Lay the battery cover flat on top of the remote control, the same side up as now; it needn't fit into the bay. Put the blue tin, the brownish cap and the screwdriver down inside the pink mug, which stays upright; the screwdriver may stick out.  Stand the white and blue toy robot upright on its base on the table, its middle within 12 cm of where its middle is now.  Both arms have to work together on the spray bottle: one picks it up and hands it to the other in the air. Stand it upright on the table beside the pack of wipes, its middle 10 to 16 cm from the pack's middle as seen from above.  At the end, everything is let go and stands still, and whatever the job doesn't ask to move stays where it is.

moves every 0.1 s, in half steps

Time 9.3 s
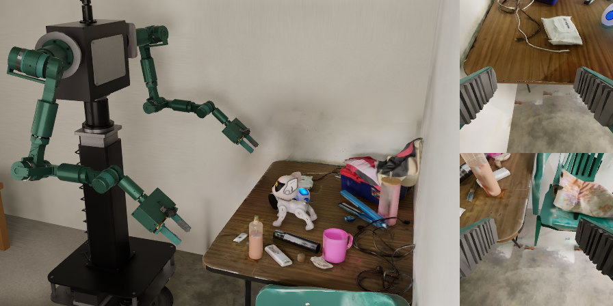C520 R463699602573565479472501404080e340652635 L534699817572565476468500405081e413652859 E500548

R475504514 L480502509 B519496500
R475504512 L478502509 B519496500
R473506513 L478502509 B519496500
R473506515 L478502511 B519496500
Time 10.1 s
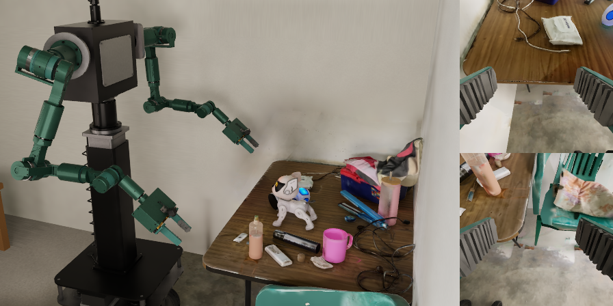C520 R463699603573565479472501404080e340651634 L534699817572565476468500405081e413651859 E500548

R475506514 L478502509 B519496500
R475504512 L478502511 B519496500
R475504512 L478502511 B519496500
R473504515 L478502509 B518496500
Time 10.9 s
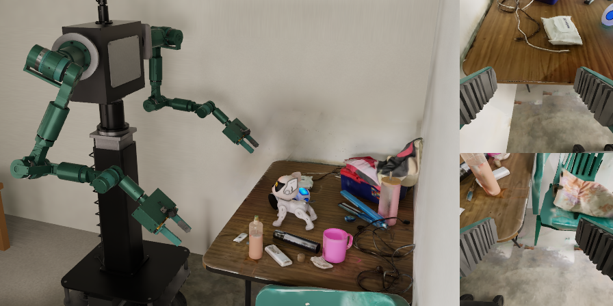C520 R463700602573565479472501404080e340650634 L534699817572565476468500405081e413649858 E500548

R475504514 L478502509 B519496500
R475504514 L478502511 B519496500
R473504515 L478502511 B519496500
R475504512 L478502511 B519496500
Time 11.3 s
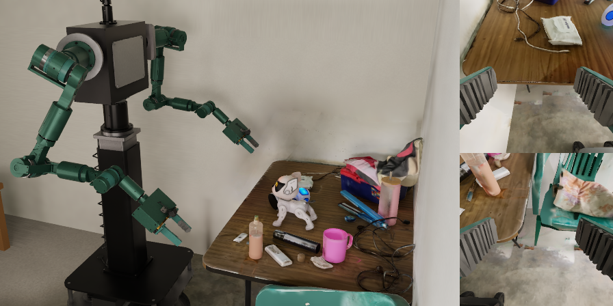C520 R464700602573565479472501404080e340648634 L534699817572565476468500405081e413648858 E500548

R475504512 L478502511 B519496500
R475504514 L478502509 B519496500
R475504514 L480502509 B519496500
R475504512 L478502511 B519496500
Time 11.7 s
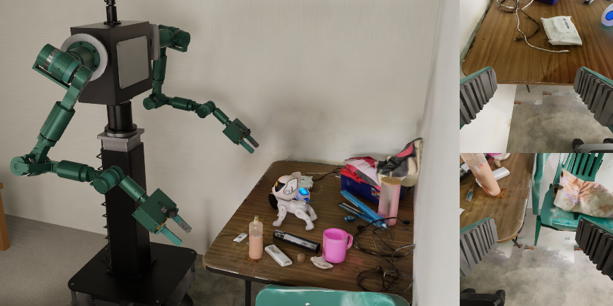C520 R464700602573565479472501404080e340647633 L535699816572565475468500405081e413646857 E500548

R475504514 L478502511 B519496500
R473504515 L478502511 B519496500
R473504513 L478502511 B519496500
R475504512 L478502511 B519496500
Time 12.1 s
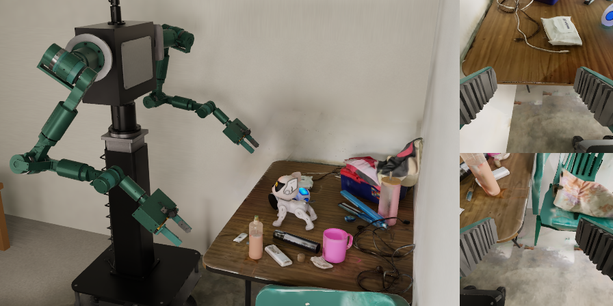C520 R464700602573565479472500404080e340645633 L535699817572565475468500405081e413644857 E500548

R475504514 L478502511 B519496500
R475504514 L478502511 B519496500
R475502512 L478502509 B518496500
R475502512 L480502509 B518496500
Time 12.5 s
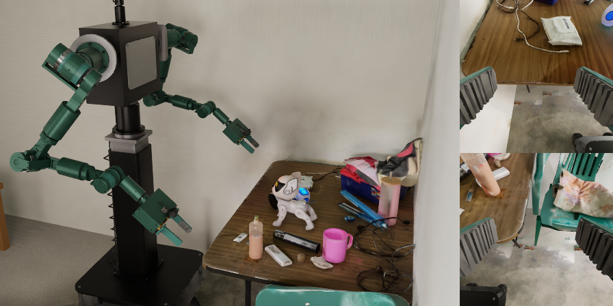C520 R464700602573565479472501404080e340643632 L535699816572565475468500405081e413642856 E500548

R475504512 L478502511 B518496500
R475504512 L478502511 B519496500
R475504514 L478502511 B519496500
R475504514 L478502511 B519496500
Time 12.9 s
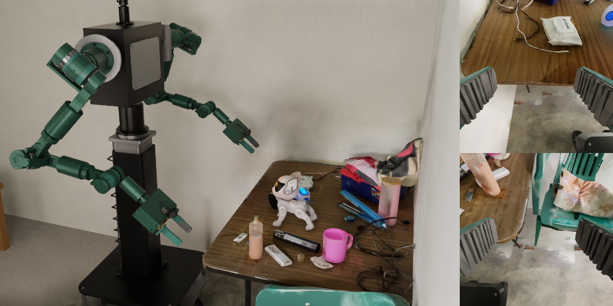C520 R464700602573565479472501404080e341640632 L535699816572565475468500405081e414640855 E500548

R473504513 L478502511 B519496500
R475502512 L478502511 B519496500
R475502512 L478502511 B519496500
R475502512 L478502511 B519496500
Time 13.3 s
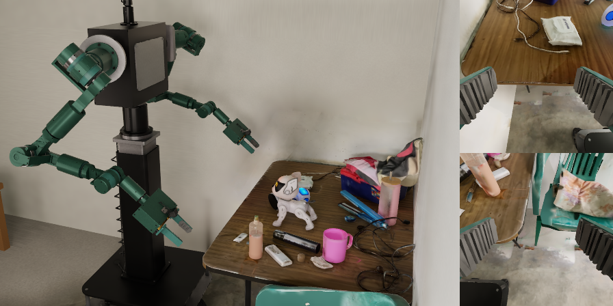C520 R464700602573565479472501404080e341638631 L535699816572565475468500405081e414637854 E500548

R475504514 L478500511 B519496500
R475504514 L478500511 B519496500
R475502512 L478502511 B519496500
R473502513 L478502511 B519496500
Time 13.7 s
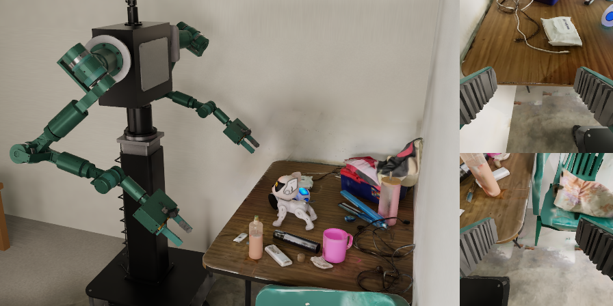C520 R464700602573565479472501404080e342634631 L535699816572565475468500405081e414634853 E500548

R473504513 L478502511 B519496500
R475504512 L478502511 B519496500
R475502512 L478502511 B519496500
R475502514 L478502511 B519496500
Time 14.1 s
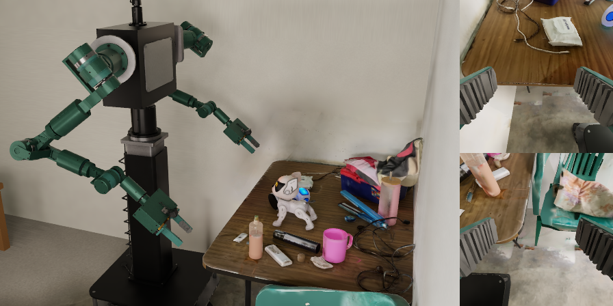C520 R464700602573565479472501404080e342631630 L536699816572565475468500405081e415631852 E500548

R475504512 L478502511 B519496500
R475502512 L478502511 B519496500
R475502512 L478502511 B519496500
R475502512 L476502512 B519496500
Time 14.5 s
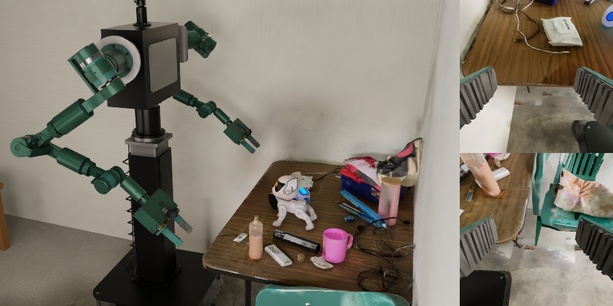C520 R465700602573565479472501404080e343628629 L536699816572565475468500405081e416627851 E500548

R475502512 L476502512 B519497500
R475502512 L478502509 B518497500
R475502514 L478502509 B519496500
R475502514 L478502511 B518496500
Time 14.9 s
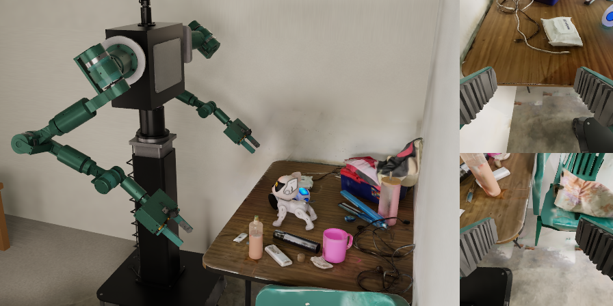C520 R465700602573565479472501404080e345624628 L536699816572565476468500405081e417624849 E500548

R475502512 L478502511 B519496500
R475502512 L476502512 B519496500
R475504512 L476502512 B519496501
R475504512 L478500511 B519496501
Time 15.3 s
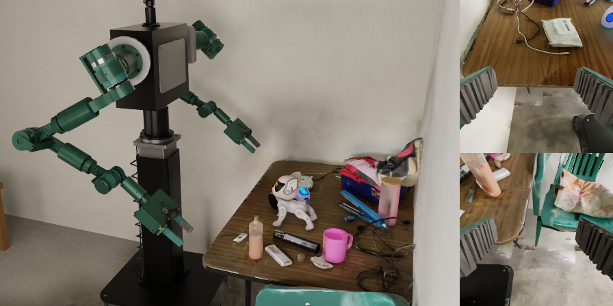C520 R465700602573565479472501404080e346621627 L536699816572565475468500405081e418620848 E500548

R475502512 L478502511 B519496500
R475502512 L478502511 B519496500
R473502513 L478502511 B519496500
R473502513 L476502512 B519496500
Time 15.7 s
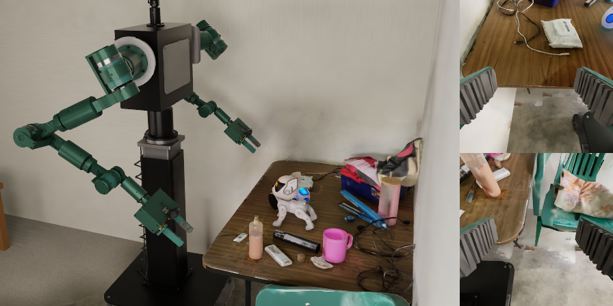C520 R465700602573565479472501404080e348617625 L537698816572565475468500405081e420617846 E500548

R475502512 L476502512 B519496500
R475502512 L476502510 B519496500
R475502512 L476502510 B519496500
R475502512 L478502511 B519496500
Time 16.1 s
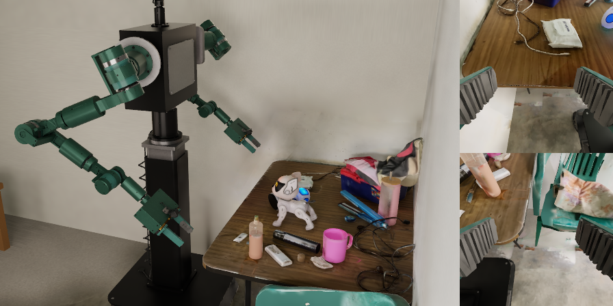C520 R465700602573565479472501404080e350614624 L537698816572565475468500405081e422613844 E500548

R475502512 L478502511 B519496500
R475502512 L478500511 B519496500
R475502512 L476502512 B519496500
R475500514 L476502510 B519496500
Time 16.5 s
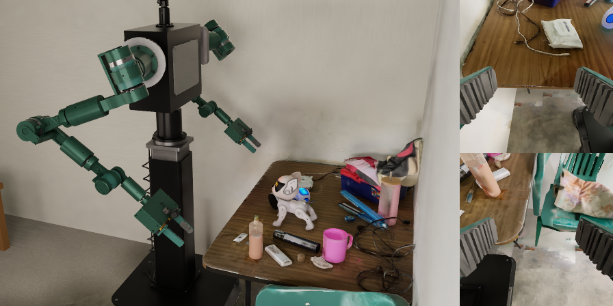C520 R465700602573565479472501404080e353610622 L537698816572565475468500405081e424610842 E500548

R475500512 L476502510 B518496500
R475502512 L476502512 B518496500
R475502512 L478502511 B518496500
R475502512 L478502511 B519496500
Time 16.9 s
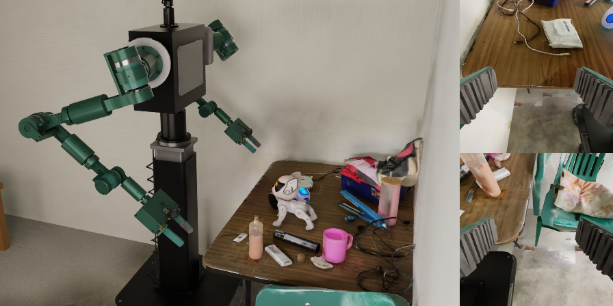C520 R465700602573565479472501404080e355606620 L537698816572565475468500405081e427606840 E500548

R475502512 L476502510 B519496500
R475500512 L476502510 B519496500
R475500512 L476500512 B519496500
R475502512 L476500512 B519496500
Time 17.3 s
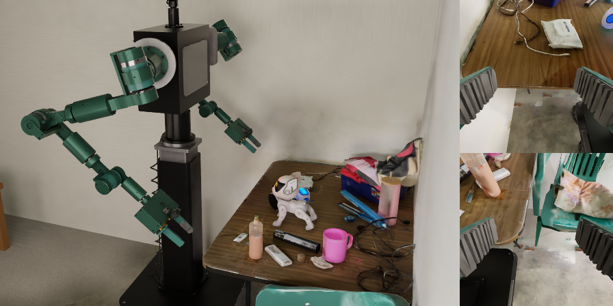C520 R466700602573565480472501404080e358603618 L537698816572565475468500405081e429603839 E500548

R475502514 L476502510 B519496500
R484500509 L485502505 B514497500
R490502501 L494502502 B509498500
R496500501
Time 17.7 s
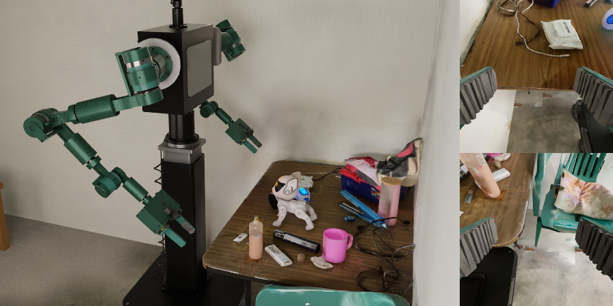C520 R467700602573565479472501404080e360602614 L538699815572565475468500405081e432601837 E500548

R496500501
R496500501
R496500501
hold
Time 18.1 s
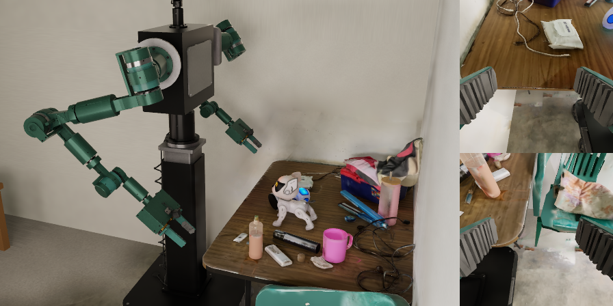C520 R467700602573565480472501404080e361602614 L538699815572565476468500405081e432601837 E500548

hold
hold
R516506505501492496500
R534510508501484489500
R565516513500470481500
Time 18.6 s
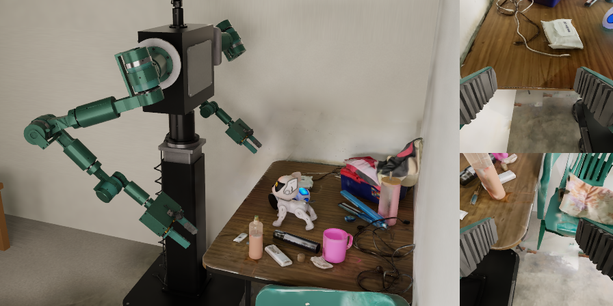C520 R470702603576563484477502403080e361605607 L538699815572565476468500405081e432601837 E500548

R588522518500460475500
R607526520501450470500
R616528521502446466500
R619532525502446466500
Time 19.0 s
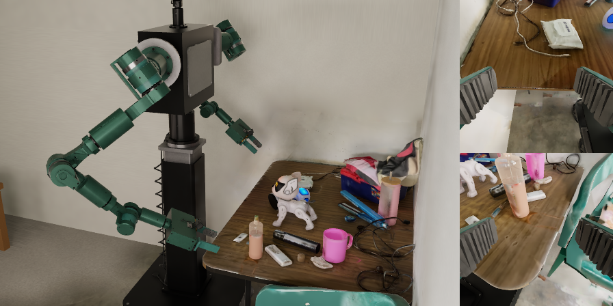C520 R493709608589543517516506401080e384626569 L538699815572565475468500405081e432601837 E500548

R616534528500448466500
R599534527500460473500
R583532528500470479500
R554526525500480487500
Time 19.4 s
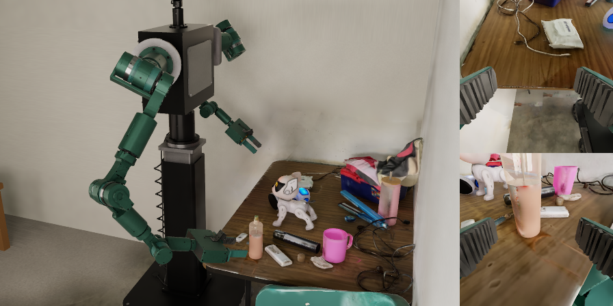C520 R512716614587528541542501409080e414637556 L538699816572565476468500405081e432601836 E500548

R536516516499488492500
R516508510499496496500
R505502503
hold
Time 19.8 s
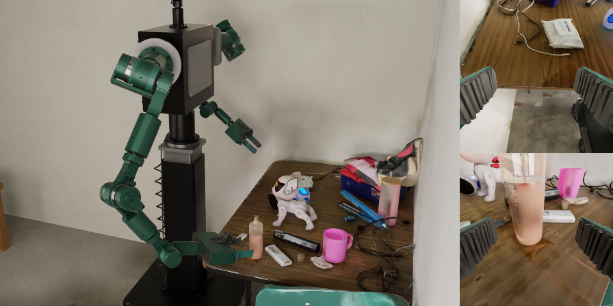C520 R515718615586526544545500411080e420639557 L538699816572565476468500405081e432601836 E500548

hold
hold
R498502513
R493506525500498500500
R510508531
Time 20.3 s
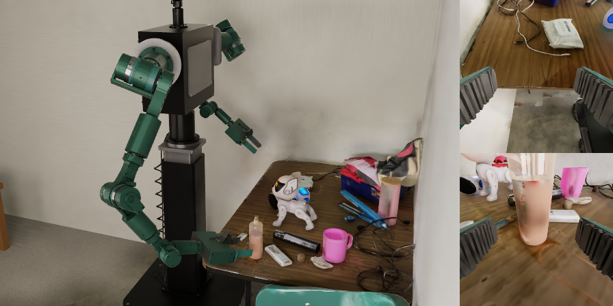C520 R514718618586526544546500411080e420640558 L538699816572565476468500405081e432601836 E500548

R529512526
R541512525
R543512524
R536508520
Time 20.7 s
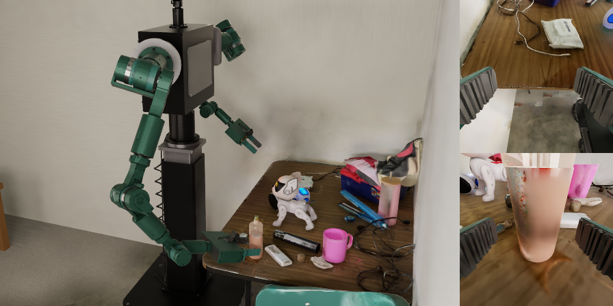C520 R521721623586526544546499411080e425644563 L538699816572565476468500405081e432601836 E500548

R528506514
R514502506
R505500503
hold
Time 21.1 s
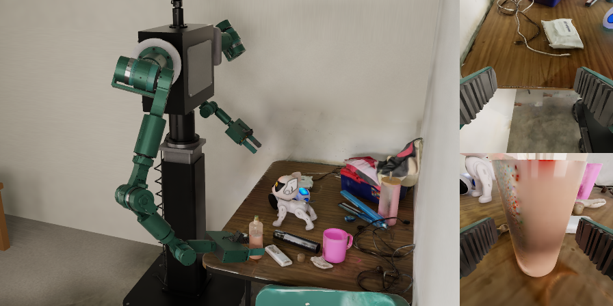C520 R525722625586525544546499411080e428645565 L538699816572565476468500405081e432601836 E500548

hold
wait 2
R500498500502500499460
R500498500500500500460
R498500501500500500464
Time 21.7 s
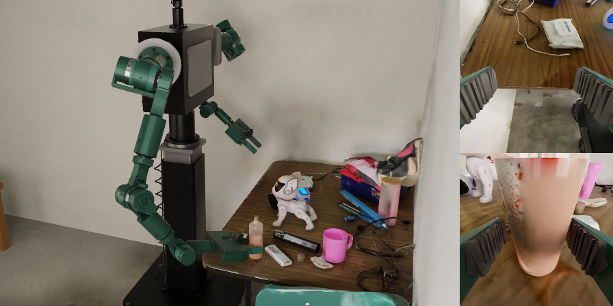C520 R525722625586525544546500411060e428645565 L538699816572565476468500405081e432601836 E500548

R500500500500500500475
R499500498500500500487
R500500500500500500489
R500500500500500500489
R500500500500500500489
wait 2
L495494478500508500500
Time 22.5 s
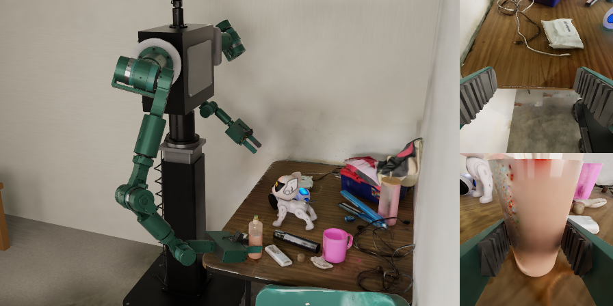C520 R525722625586525544546500411047e428645565 L537699815572565475467500405081e432601837 E500548

L490490457500516500500
R500484500500498500490 L481484426503528501500
R500470500500496500490 L477478402503538501500
R498452507500490500490 L471474383503546503500
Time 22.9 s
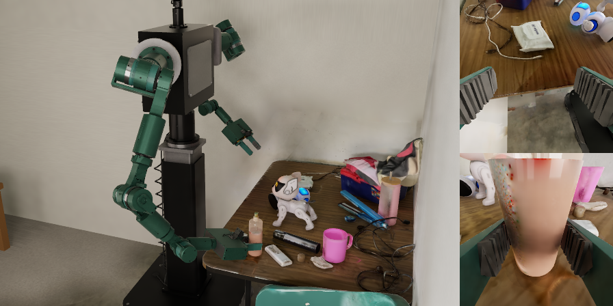C520 R525718626585526547548500412047e427643562 L533695797564566461447500415081e435599843 E500548

R497442516500486500490 L469472376503550503500
R493452538500486500490 L468472372503550501500
R493466557500486500490 L468472374503550501500
R490480581500484500490 L468472374503550501500
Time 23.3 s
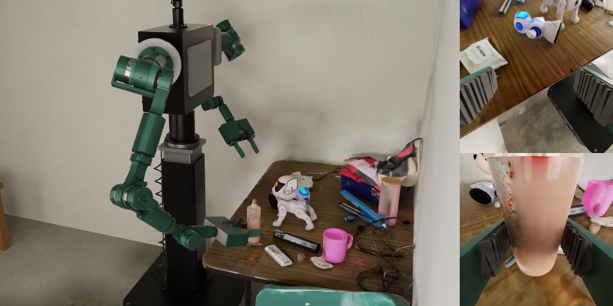C520 R523710635579527555557500418047e428641557 L526690770544568442420500440081e449604856 E500548

R490488595500482500490 L468472374503550501500
R490490606502482499490 L470472371503550501500
R490490606502482499490 L472472372503550501500
R488490609500482500490 L474474372503548501500
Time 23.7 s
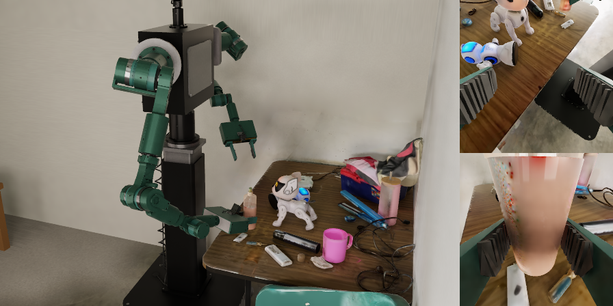C520 R520708656571527565568500426047e434644562 L518684743519570431404500473081e476622858 E500548

R490488608499482498490 L474476372502548499500
R490488608502482499490 L479492368502540499500
R490488606502482499490 L487508368500532500500
R491488604499482498490 L491522373498522501500
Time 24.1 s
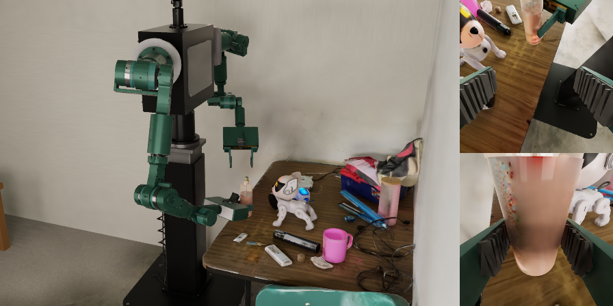C520 R518707678562527574577500436047e442647571 L514685717500571430400500500081e500642839 E500548

R491488604500482500490 L497532384499514498500
R492490588502484499490 L497526404499508498500
R494490573502488499490 L498518421
R495492550500492500490 L498512440
